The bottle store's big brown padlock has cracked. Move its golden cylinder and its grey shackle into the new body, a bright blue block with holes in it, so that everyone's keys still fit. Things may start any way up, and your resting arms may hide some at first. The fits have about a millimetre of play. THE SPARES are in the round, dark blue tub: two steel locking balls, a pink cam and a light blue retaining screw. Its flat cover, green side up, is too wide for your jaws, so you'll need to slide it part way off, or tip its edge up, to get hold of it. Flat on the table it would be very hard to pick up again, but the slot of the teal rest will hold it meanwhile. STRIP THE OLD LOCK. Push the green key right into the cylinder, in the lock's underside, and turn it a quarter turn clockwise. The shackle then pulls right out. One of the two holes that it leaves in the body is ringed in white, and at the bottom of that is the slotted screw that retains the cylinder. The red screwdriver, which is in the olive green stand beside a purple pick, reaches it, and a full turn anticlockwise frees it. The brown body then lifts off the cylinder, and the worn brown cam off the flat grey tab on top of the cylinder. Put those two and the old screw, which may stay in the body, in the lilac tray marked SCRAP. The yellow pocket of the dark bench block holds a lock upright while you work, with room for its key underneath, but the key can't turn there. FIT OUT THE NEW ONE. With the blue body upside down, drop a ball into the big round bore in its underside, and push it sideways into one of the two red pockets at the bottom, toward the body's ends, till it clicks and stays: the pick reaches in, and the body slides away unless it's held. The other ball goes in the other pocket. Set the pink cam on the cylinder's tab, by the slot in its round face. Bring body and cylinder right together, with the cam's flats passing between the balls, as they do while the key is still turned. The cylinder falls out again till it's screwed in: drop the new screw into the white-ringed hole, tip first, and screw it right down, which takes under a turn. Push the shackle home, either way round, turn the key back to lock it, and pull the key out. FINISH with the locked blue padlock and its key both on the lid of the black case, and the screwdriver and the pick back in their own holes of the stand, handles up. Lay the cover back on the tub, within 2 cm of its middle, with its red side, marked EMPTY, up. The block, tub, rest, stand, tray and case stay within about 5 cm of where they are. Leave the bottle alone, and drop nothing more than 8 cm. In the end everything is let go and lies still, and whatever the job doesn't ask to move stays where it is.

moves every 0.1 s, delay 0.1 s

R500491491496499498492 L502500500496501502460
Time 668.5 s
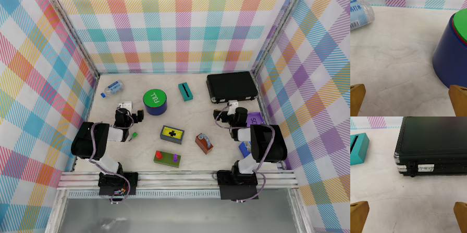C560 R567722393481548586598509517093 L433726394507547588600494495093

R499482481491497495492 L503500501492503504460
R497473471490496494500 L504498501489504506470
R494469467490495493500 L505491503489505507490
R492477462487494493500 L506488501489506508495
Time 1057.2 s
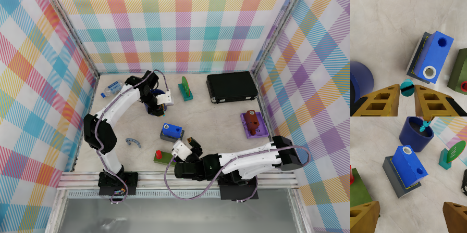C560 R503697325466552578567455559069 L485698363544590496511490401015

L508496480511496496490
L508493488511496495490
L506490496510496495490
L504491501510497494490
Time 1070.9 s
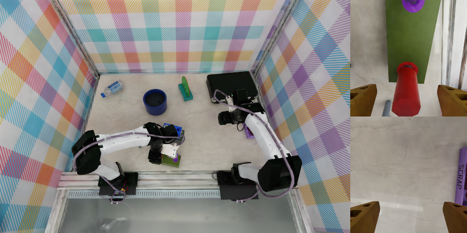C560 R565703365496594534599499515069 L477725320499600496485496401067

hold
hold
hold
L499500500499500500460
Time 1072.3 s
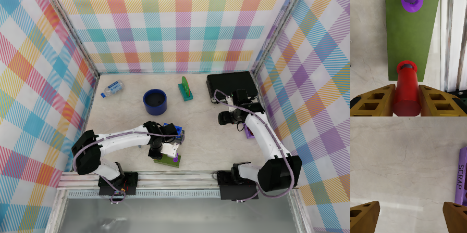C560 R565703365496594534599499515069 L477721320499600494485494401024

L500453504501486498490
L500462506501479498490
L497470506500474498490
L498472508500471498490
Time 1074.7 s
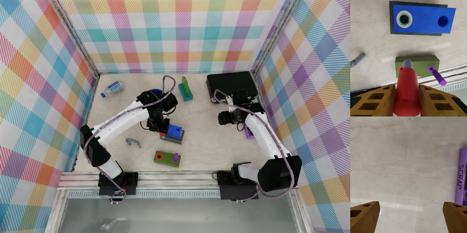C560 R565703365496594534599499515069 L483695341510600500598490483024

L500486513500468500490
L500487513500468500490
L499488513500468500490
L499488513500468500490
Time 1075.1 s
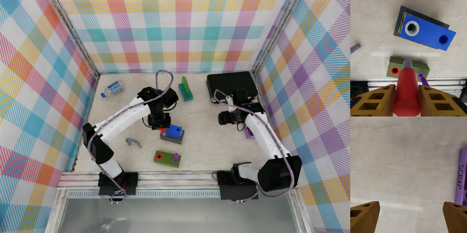C560 R565703365496594534599499515069 L483693345510599501599490511024

L498488513500468500490
L498488513500468500490
L498489513500468500490
L499489513501468500490
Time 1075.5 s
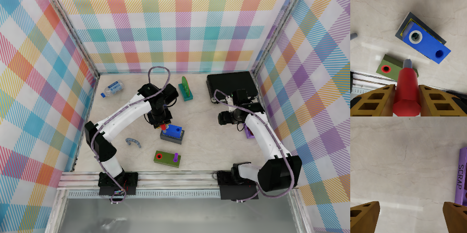C560 R565703365496594534599499515069 L484691349510599503592489539024

L500490514501468500490
L500490514501467499490
L499490514501467499490
L498491514501467499490
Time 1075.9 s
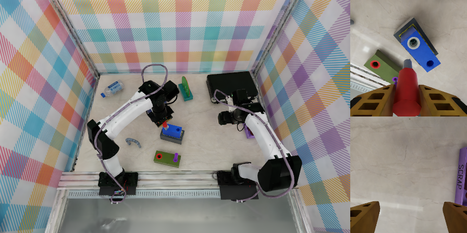C560 R565703365496594534599499515069 L484691352511599505577489563024

L499491514502468500490
L498493513501468500490
L497494513501468500490
L495494512501467501490
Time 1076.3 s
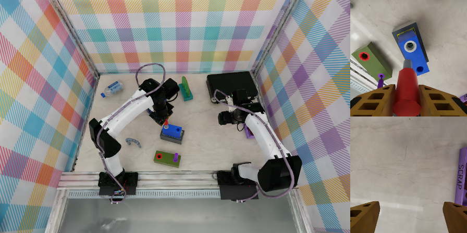C560 R565703365496594534599499515069 L485690355511599506556489582024

L496498511501475502490
L497501510501483504490
L497503509501489505490
L497503509501492505490
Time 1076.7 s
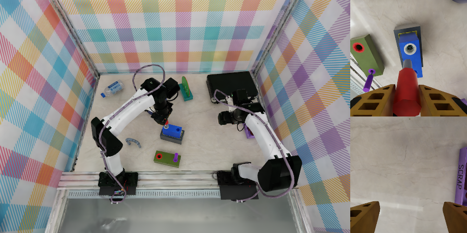C560 R565703365496594534599499515069 L485693356509600504541492591024

L496502509501494505490
L496501509502495505490
L495500508502496505490
L494498507502496504490
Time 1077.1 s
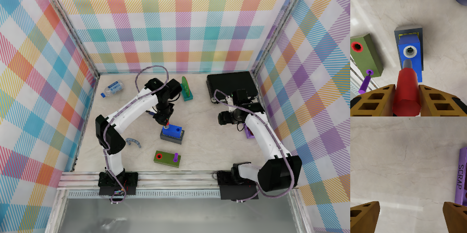C560 R565703365496594534599499515069 L486696356506600502538496592024

L494495507503497503490
L494494507503497503490
L494494507503497503490
L494494507503497503490
L494494506503497503490
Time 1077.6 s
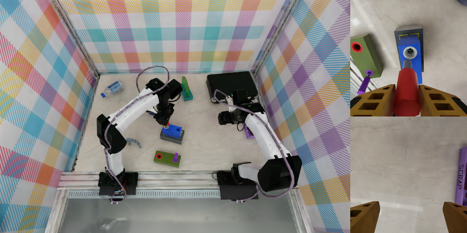C560 R565703365496594534599499515069 L486696357506600502538496592024

L493495505503497503490
L494497502502498503490
L496498501
L498499500
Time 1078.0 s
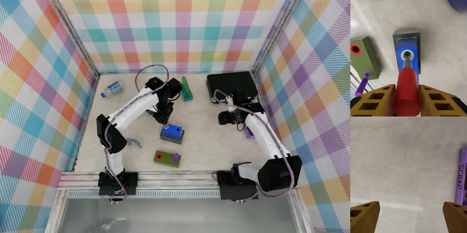C560 R565703365496594534599499515069 L484694358503600505536495593024

hold
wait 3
L500503499500500502490
L500506499501500504490
L500507499501500505490
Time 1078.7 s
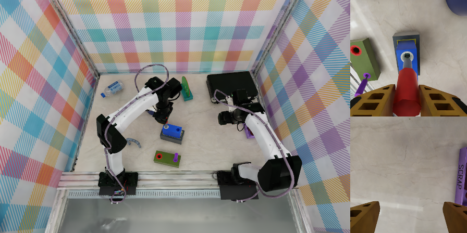C560 R565703365496594534599499515069 L483694359502600506535494594024

L500507499500500504490
L501506498
L502504497
L502503496
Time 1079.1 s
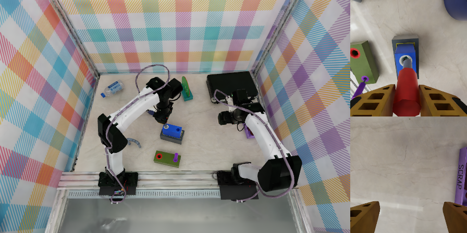C560 R565703365496594534599499515069 L483695359500600506534494594025

L502503496
L502503496
L501503497
L500503498
L499502499
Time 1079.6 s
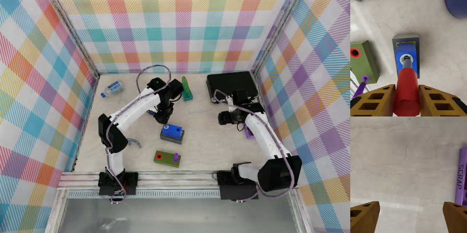C560 R565703365496594534599499515069 L484696359499600506535494594025

L499502499
L499502499
L499502499
L499502499
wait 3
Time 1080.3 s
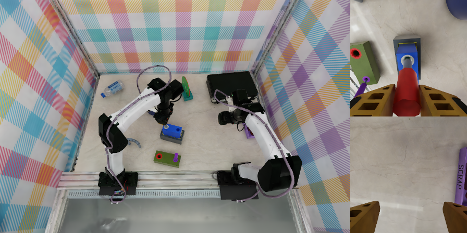C560 R565703365496594534599499515069 L483696358498600506535495594025

hold
L501507500
L502514500
L503513501500500500490
L504512502
L504516502
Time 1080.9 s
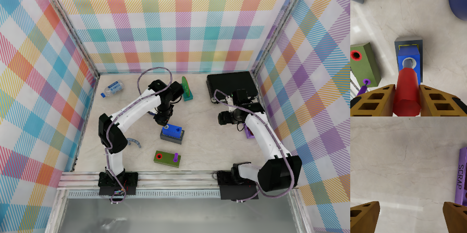C560 R565703365496594534599499515069 L483698358497600505535496593025

L504519502
L505521502
L505524503
L505526503
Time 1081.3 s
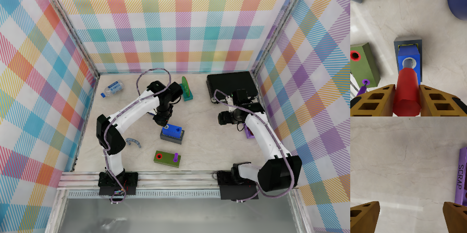C560 R565703365496594534599499515069 L483698358499600507535494593025

L506528504
L506531504497499501490
L507531505496499502490
L507530505496499502490
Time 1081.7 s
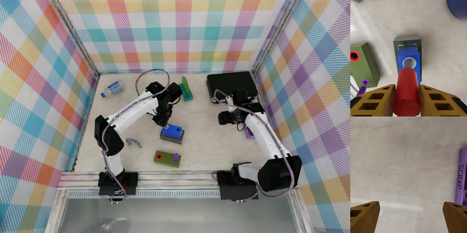C560 R565703365496594534599499515069 L482698357500600509535492593025

L506530504496499502490
L506530504496499502490
L506531504496499502490
L506531504496499503490
L506530504495499503490
L505530504495499503490
L506530504495499503490
L507530505496499502490
L507530505496499502490
L507530505496499502490
L506530504496499502490
L500500500500500500490
hold
L501502500
L500503500
L501499501
L502494501
L503490502499499499490
L504486502
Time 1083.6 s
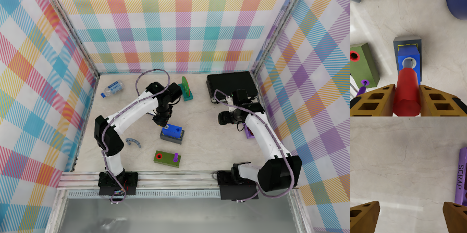C560 R565703365496594534599499515069 L483698357499600508536493593025

L504487502
L503488501
L503491501
L503492501
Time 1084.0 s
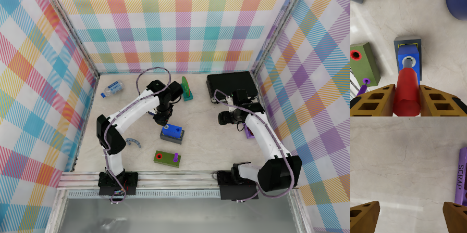C560 R565703365496594534599499515069 L482697357498600507536494593025

L504492502
L504492502500499497490
L504494502
L503497501
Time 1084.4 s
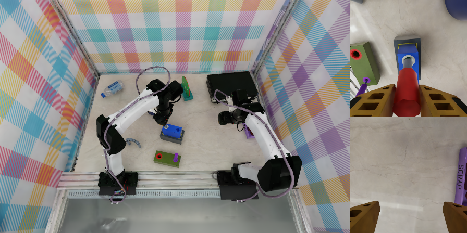C560 R565703365496594534599499515069 L483695358499600508535492593025

hold
hold
hold
hold
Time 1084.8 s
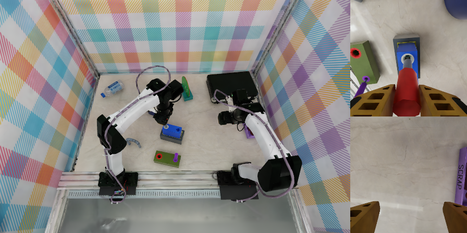C560 R565703365496594534599499515069 L483695358500600507535493593025

hold
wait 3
L500503501499500501490
L500506502
L500507502497500502490
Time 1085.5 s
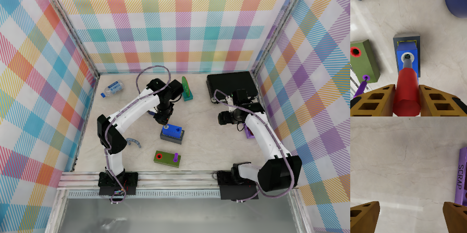C560 R565703365496594534599499515069 L484695358500600507535494593025

L500506501
L499503501
L498501500
L497499500
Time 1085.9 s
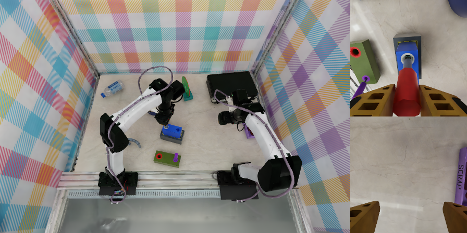C560 R565703365496594534599499515069 L484697358498600505535496594025

L497499501
L498499500
hold
hold
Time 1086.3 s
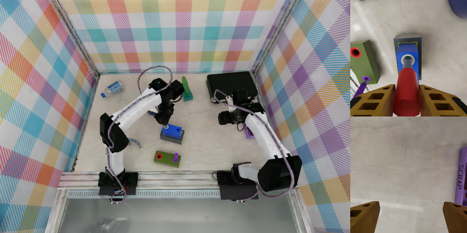C560 R565703365496594534599499515069 L484697358498600504535497594025

hold
L500507500
L500514500
L500515500
L501516502
L500514501
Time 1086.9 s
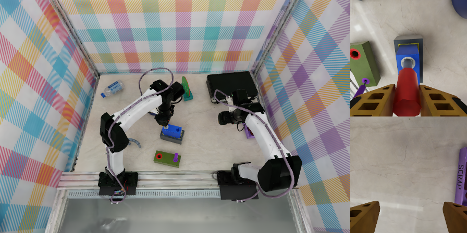C560 R565703365496594534599499515069 L484701358497600503535498594025

L500513500
L500510500
L500508500
L500508500
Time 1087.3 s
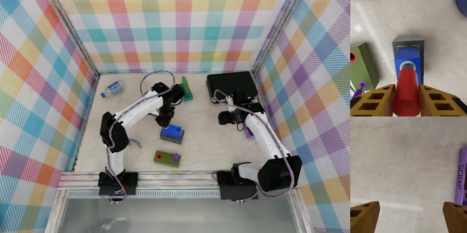C560 R565703365496594534599499515069 L484705358497600503534499594025

L500508500
L500507499
L499505499
L499505499
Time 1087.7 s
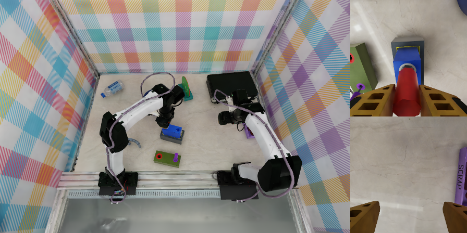C560 R565703365496594534599499515069 L484706358497600503534498594025

L499505499
L499505499
L499505499
L499505499
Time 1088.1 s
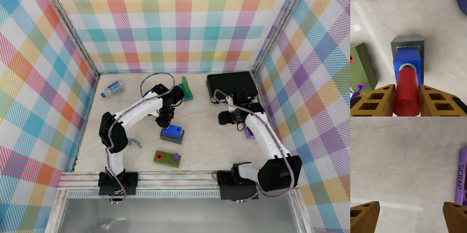C560 R565703365496594534599499515069 L484706358498600504534497594025

L500505500
L500504500
L500504500
L500504500
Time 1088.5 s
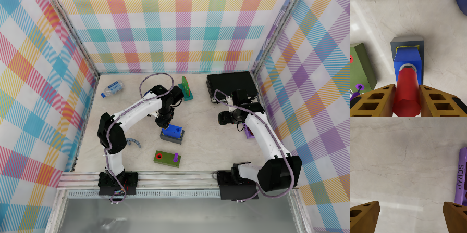C560 R565703365496594534599499515069 L484706358499600505535496594025

L500504500
L500504500
L500504500
L500504500499522502506
L500505500498544502500
L500505500498563502500
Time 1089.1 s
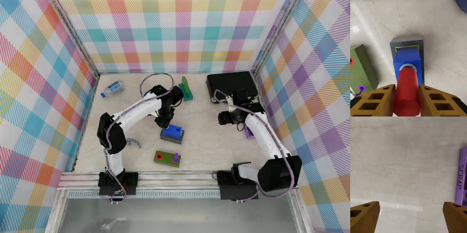C560 R565703365496594534599499515069 L484706358500600505548496587025

L500505500498572503500
L500505500498577503500
L500505500497580503500
L500505500497581503500
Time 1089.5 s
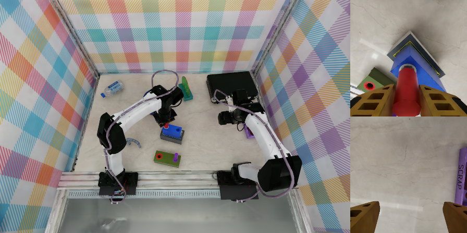C560 R565703365496594534599499515069 L486707358501600504594497535025

L500505500497581503500
L500505500498582503500
L500505500498582503500
L500505500498582503500
